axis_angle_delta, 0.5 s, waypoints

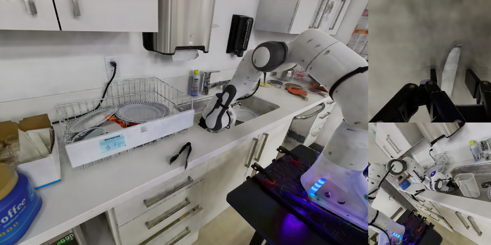R 691 -21 -130, 41 2 -91, -2 100 1, 44. Camera -29 684 532, 67 -54 -51, -59 -80 7

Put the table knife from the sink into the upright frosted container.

position: 0.1 0.1 -0.3; rotation: -0.55 0.01 0.84 0.7; gripper: 0.1
